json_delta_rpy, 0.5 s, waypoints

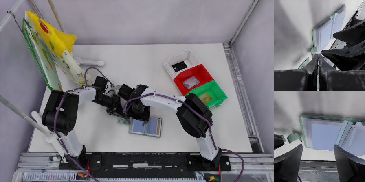R 194 36 36, 0 7 -100, -11 -99 -7, 63. L 229 102 41, -13 -80 -58, -9 -58 81, 0. Camera -134 2 972, 48 3 -88, 1 -100 -3

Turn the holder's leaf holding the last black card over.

{"right": {"position": {"x": -6.5, "y": -4.2, "z": -3.6}, "rotation": {"roll": -6.0, "pitch": 1.1, "yaw": -1.0}, "grip": 0.76}, "left": {"position": {"x": 1.8, "y": 0.7, "z": -1.5}, "rotation": {"roll": -0.4, "pitch": -0.3, "yaw": 0.0}}}
